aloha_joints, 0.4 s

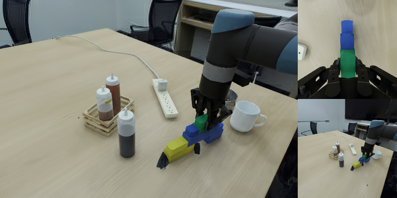R joints -166 -77 124 -137 -90 110, 417 246 103, 0 0 -100, -99 10 0, 29. Camera 194 640 473, 64 -51 -58, -60 -80 4
[-2.889, -1.339, 2.162, -2.393, -1.570, 1.925, 0.34]

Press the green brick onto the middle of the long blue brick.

[-2.889, -1.335, 2.163, -2.399, -1.569, 1.925, 0.06]
